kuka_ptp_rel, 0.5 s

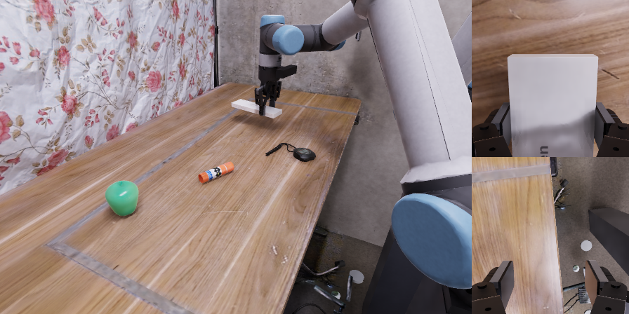R joints -234 -112 113 -91 -90 42, 302 -441 314, 0 0 -100, -99 12 0, 52. L joints -229 -49 75 -116 -90 143, 576 -218 82, 0 0 -100, 22 98 0, 54. Camera 253 705 436, 38 -78 -49, -90 -44 0

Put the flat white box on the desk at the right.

R: GRIP(52.1)
L: PTP_REL {A1 -3.20, A2 14.88, A3 -25.50, A4 10.89, A5 0.10, A6 4.51}
L: GRIP(13.9)
